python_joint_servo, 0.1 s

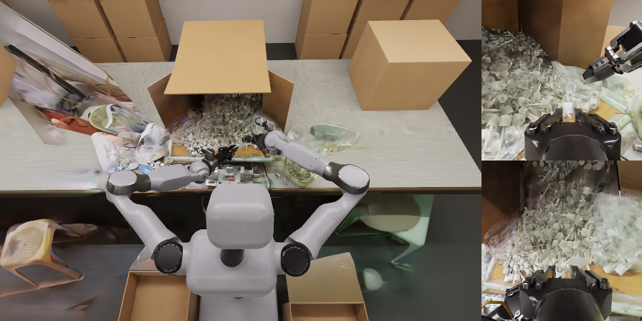R joints -135 -46 102 95 150 -21 30, 643 -41 243, 55 48 -69, 16 -87 -48, 25. L joints 145 47 -90 -102 -101 -11 -15, 638 2 191, 73 -60 -32, -60 -79 11, 18. Camera -165 -46 1307, 54 2 -84, 1 -100 -2
right.servo_j([-2.352, -0.800, 1.778, 1.650, 2.616, -0.373, 0.523])
right.gripper.move(0.025)
left.servo_j([2.526, 0.816, -1.571, -1.787, -1.759, -0.198, -0.270])
left.gripper.move(0.018)

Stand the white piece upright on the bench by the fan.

right.servo_j([-2.388, -0.863, 1.777, 1.587, 2.603, -0.358, 0.501])
left.gripper.move(0.013)
